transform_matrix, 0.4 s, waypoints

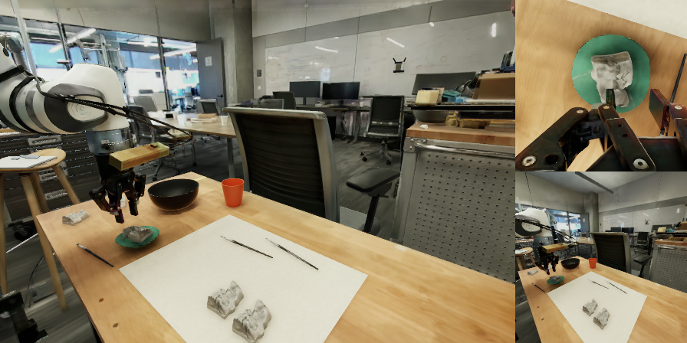R 443 167 91, 2 -1 -100, -95 -30 -2, 34. Camera 240 -468 387, 70 64 -31, 67 -74 -2
matrix: 0.299 -0.954 0.022 0.443 -0.954 -0.299 -0.005 0.167 0.012 -0.019 -1.000 0.091; gripper: 0.034

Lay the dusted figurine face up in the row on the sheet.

matrix: 0.347 -0.938 0.001 0.465 -0.938 -0.347 -0.001 0.161 0.001 0.000 -1.000 0.098; gripper: 0.072
